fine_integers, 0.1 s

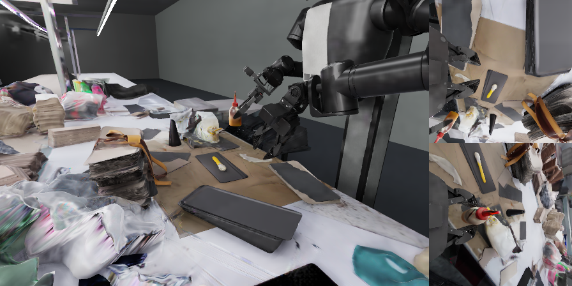R 260 -350 141, 64 -25 -73, -38 -93 -1, 49. L 339 72 113, 23 -47 -85, 37 -76 53, 42. Camera 724 773 411, -29 -90 -32, -95 31 0
26004,-34964,14120,27493,-5443,10925,4880,33860,7154,11318,25264,5840,1709,4157

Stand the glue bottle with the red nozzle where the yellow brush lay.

23139,-35815,9065,27726,-5045,10603,3796,33873,7159,11322,25254,5829,1695,4237
